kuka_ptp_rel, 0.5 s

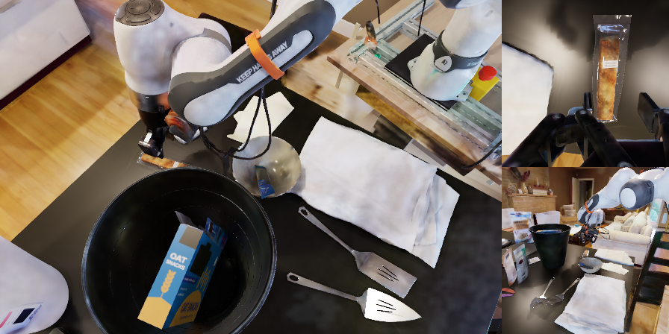R joints -2 51 -28 -79 28 132 25, 708 -298 96, 13 -5 -99, 87 48 9, 50. Camera 816 124 737, -30 -34 -89, -74 67 0

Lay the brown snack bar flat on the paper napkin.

PTP_REL {A1 -1.41, A2 4.91, A3 1.68, A4 3.17, A5 0.85, A6 2.03, A7 0.17}
GRIP(50.0)
